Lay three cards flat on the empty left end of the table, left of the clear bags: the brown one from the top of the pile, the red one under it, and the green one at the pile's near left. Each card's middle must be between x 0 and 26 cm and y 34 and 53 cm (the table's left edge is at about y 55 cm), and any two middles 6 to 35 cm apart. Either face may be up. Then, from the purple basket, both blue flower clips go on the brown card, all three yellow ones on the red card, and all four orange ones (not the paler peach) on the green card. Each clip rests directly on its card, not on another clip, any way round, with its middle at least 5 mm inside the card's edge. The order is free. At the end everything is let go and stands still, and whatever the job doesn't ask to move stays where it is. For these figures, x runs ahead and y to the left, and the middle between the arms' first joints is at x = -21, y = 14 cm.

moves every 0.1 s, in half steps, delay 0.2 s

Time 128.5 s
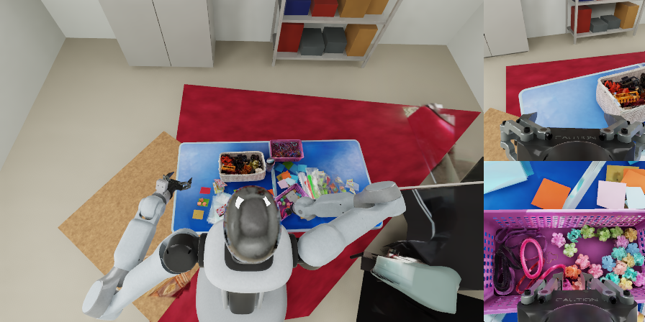C563 R573857357495596527582489556028e636715323 L431800387524559577595500470101e390750241

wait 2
R500500502500500500482
R500500502500500500482
R500500502500500500488
R500500500500500500491
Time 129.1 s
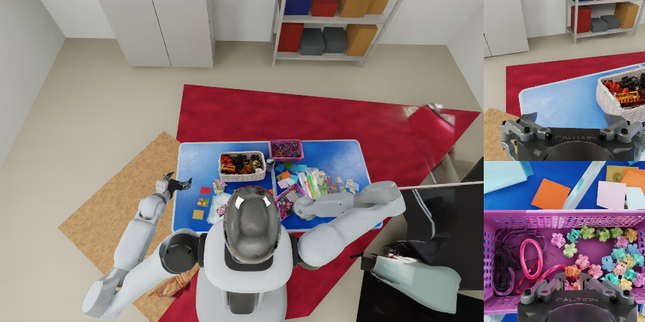C563 R574857358495596527582489556019e636715323 L431800387524559577595500470101e390750241

R500500500500500500491
R500500500500500500491
hold
hold
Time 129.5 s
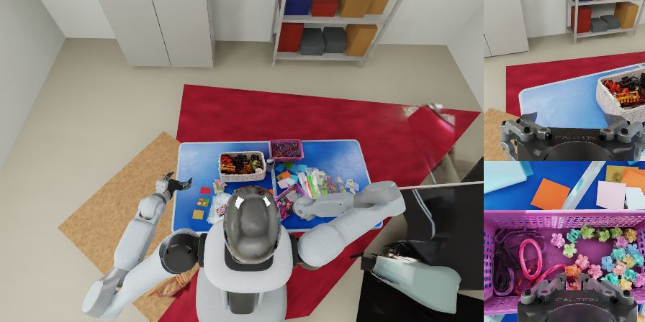C563 R574857358495596527582488557019e636715322 L431800387524559577595500470101e390750241

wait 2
R500494500
R500488500
R500478500
R500472500
R500466498
R499462496
R488434500
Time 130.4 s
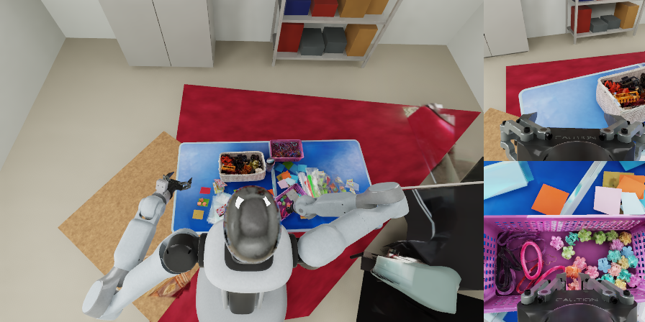C563 R574852358495596527582488557019e638712319 L431800387524559577595500470101e390750241

R478406501
R448426507503486504490
R429460509503474504490
R426486506500474502490
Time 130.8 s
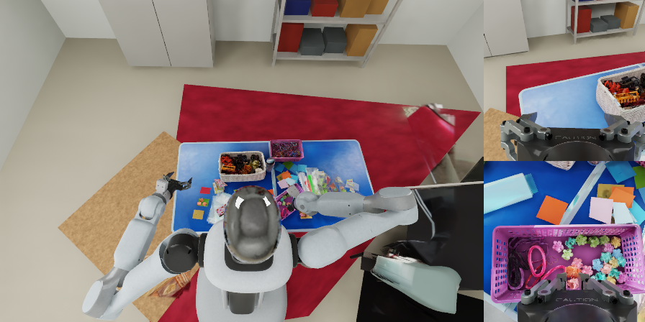C563 R568838358493596527578489561019e639707317 L431800387524559577595500470101e390750241

R425494510500476502490
R426500506498474502490
R430502505500472502490
R431502509500474502490e443486574
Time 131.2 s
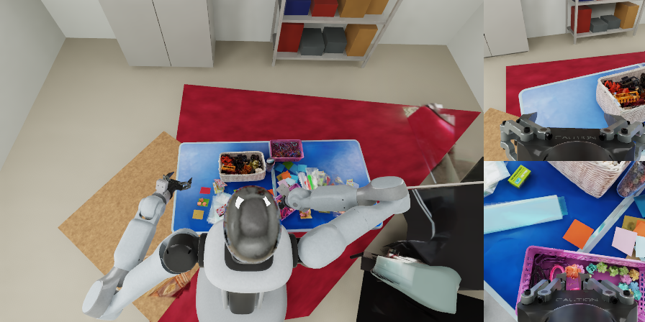C563 R554836359487596525567490573018e633706327 L431800387524559577595500470101e390750241

R430504507500474500490e436482577
R433504513502476500490
R433506509500478500490
R429506509500478502490
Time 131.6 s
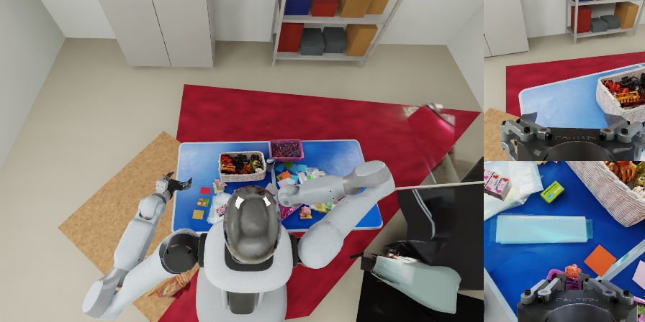C563 R537837361482596522551490586018e620705342 L431800387524559577595500470101e390750241

R428506508500478502490e427488556
R432508507500480500490e421484557
R435508513500480500490
R433508513500480500490
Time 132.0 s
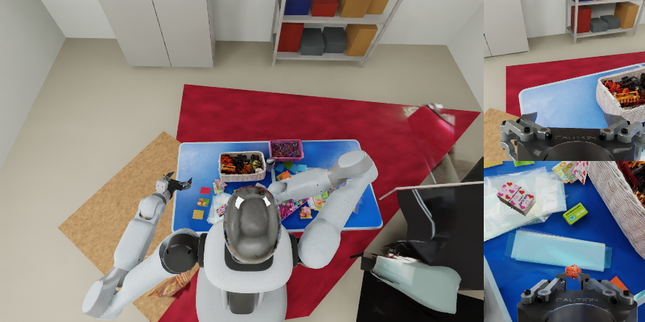C563 R524838362478596519538491592018e609705351 L431800387524559577595500470101e390750241

R429508513502480500490
R429510509500480502490e422494535
R431510509500478502490e421490531
R435508515502478500490
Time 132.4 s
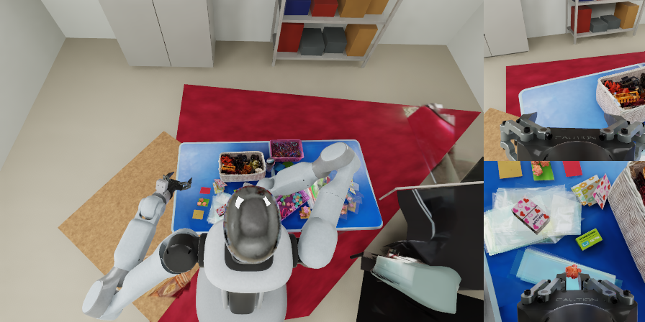C563 R507840363474595514522492597018e593704360 L431800387524559577595500470101e390750241

R433508515502480502490
R429508513500482502490
R431510509500484500490
R429510511502484500490
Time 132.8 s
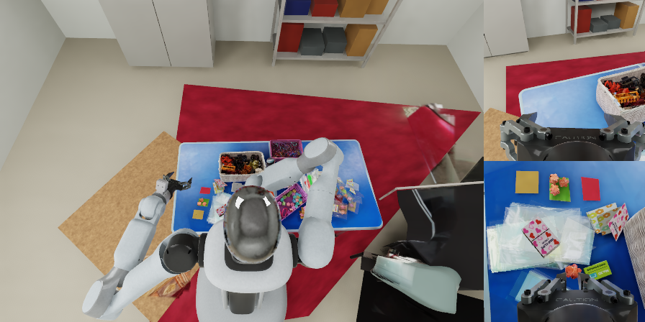C563 R495842364471595510509492599018e580705364 L431800387524559577595500470101e390750241

R429510511500484502490
R429510513500482502490e454528506
R429510513502480502490e456532504
R427512510500478502490
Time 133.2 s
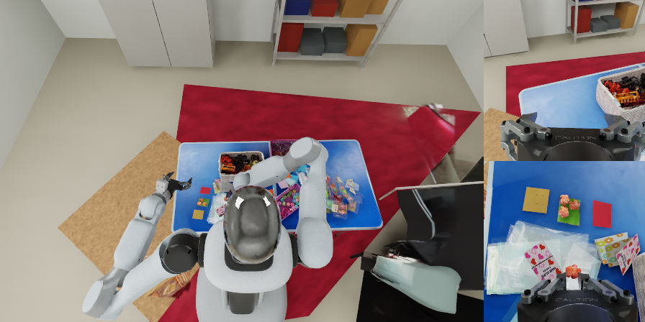C563 R480843366470595507496491600018e568708366 L431800387524559577595500470101e390750241

R429510511500474502490
R459506513502486500490e478524499
R467508512500488500490e496540499
R460512503498482502490
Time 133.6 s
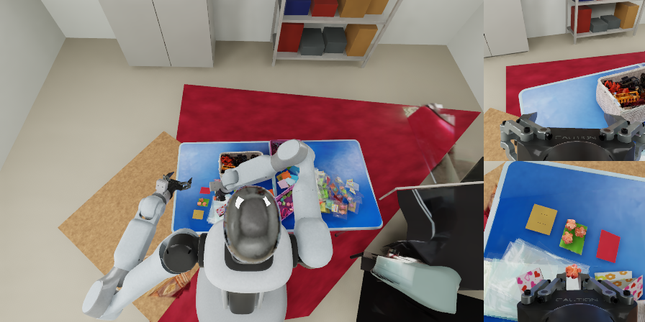C563 R467845367468595502479491597018e559714366 L431800387524559577595500470101e390750241

R457510510500484502490
R474504503500492502490
R482510502
R486516502500498500490
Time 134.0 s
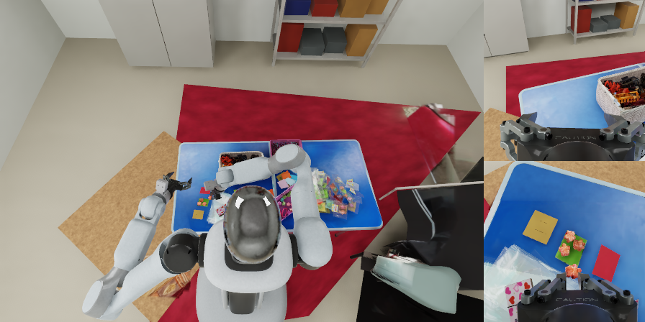C563 R461847368467594499470491595018e558723365 L431800387524559577595500470101e390750241

R488518500
R486512502498498500490
R488510500
R490510499
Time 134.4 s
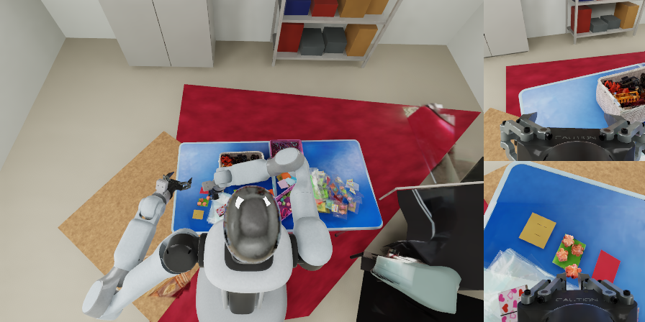C563 R458850368468595498468491594018e558729364 L431800387524559577595500470101e390750241

R492508499500498500490
R492508501
R492508501
R496506499
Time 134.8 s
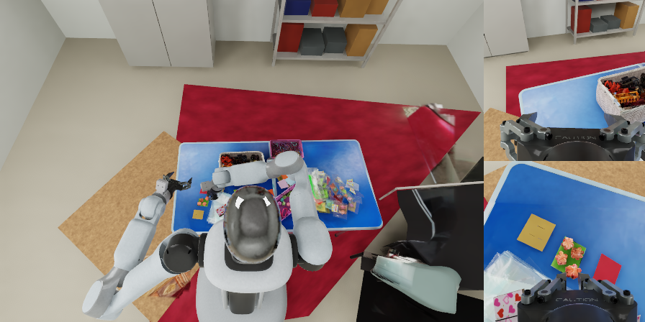C563 R457851369468595498467491594018e558733363 L431800387524559577595500470101e390750241

hold
hold
hold
hold
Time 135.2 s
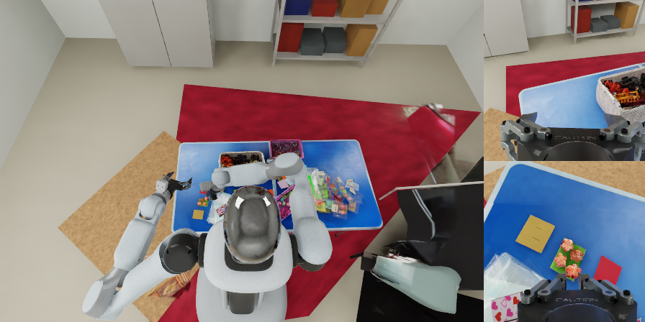C563 R456852369467595498467491594018e558735363 L431800387524559577595500470101e390750241

R500506500
R500510500
R500512498
R500508498
R500508498
R500508500
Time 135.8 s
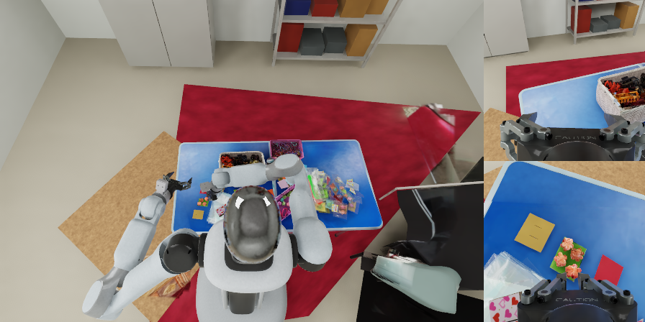C563 R456854368468595498467491594018e558737362 L431800387524559577595500470101e390750241

R500510498
R500508498
R500508498
R498510500
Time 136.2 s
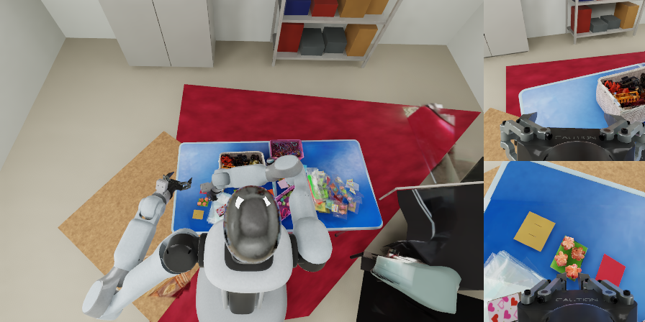C563 R456856368468595498467491594018e558739362 L431800387524559577595500470101e390750241

R498510498
R500508498
R500506500
R498508500
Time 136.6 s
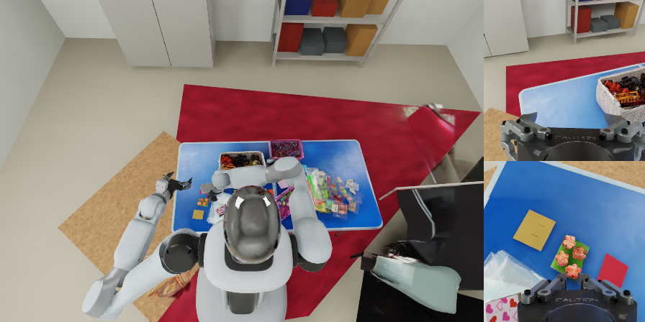C563 R456858368468595498467491594018e558741361 L431800387524559577595500470101e390750241

R498508500
R500510498
R500500500
R500500500
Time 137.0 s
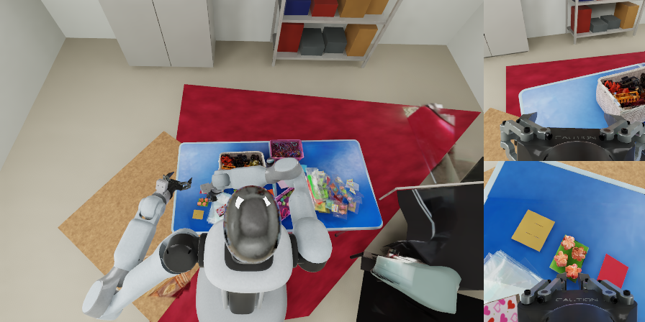C563 R456858369467594498467491594018e558742360 L431800387524559577595500470101e390750241

hold
hold
hold
hold
